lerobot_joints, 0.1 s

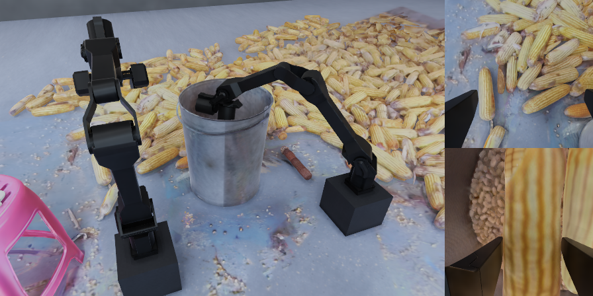R joints 48 132 104 -60 -11 4, 279 22 133, -12 15 -98, 68 -70 -19, 42. L joints -1 71 75 -44 0 -1, 357 323 406, 76 -2 -65, -1 -100 1, 86. Camera -523 302 761, 78 -27 -57, -34 -94 -1
{"right_j1.pos": 47.6, "right_j2.pos": 132.3, "right_j3.pos": 104.3, "right_j4.pos": -60.3, "right_j5.pos": -10.7, "right_j6.pos": 3.6, "right_grip.pos": 49, "left_j1.pos": -0.8, "left_j2.pos": 71.1, "left_j3.pos": 74.7, "left_j4.pos": -44.2, "left_j5.pos": 0.1, "left_j6.pos": -1.0, "left_grip.pos": 100}

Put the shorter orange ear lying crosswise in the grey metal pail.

{"right_j1.pos": 48.4, "right_j2.pos": 135.1, "right_j3.pos": 101.6, "right_j4.pos": -57.8, "right_j5.pos": -11.2, "right_j6.pos": 0.3, "right_grip.pos": 0, "left_j1.pos": -0.8, "left_j2.pos": 71.1, "left_j3.pos": 74.7, "left_j4.pos": -44.2, "left_j5.pos": 0.1, "left_j6.pos": -1.0, "left_grip.pos": 100}
